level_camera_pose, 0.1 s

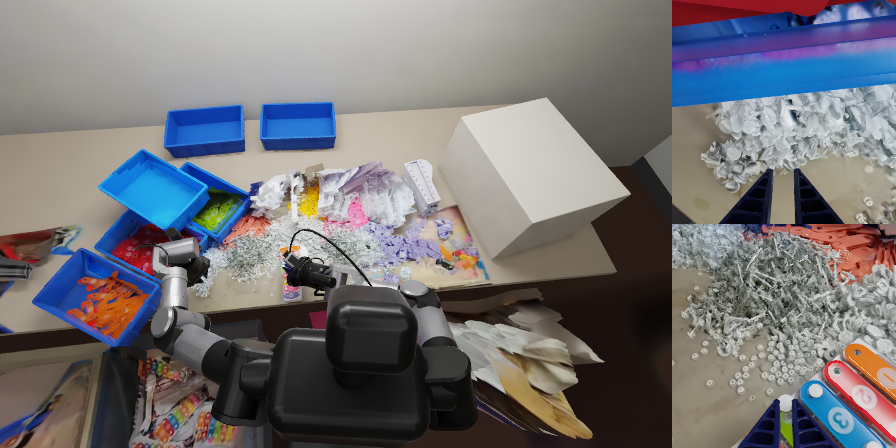R -173 1210 465, -74 53 42, 50 1 87, 9. L -487 1237 421, -6 100 5, 52 -1 85, 16. Camera 1284, 2 88 48, 100 -2 0
R457802366426553542550501587009 L378809355494600505552499585016

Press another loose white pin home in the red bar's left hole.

R456804367426553542550501587000 L378810355494600505552499585016
